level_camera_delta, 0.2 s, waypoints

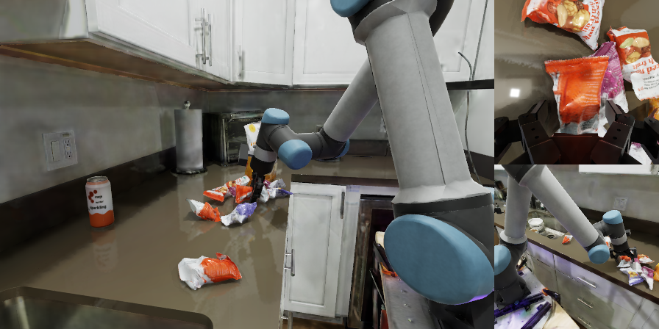R 24 290 871, -21 91 36, 2 -36 93, 70. Camera 321, 0 21 98, 100 -1 0

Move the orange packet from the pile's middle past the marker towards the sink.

R499498502500500500499
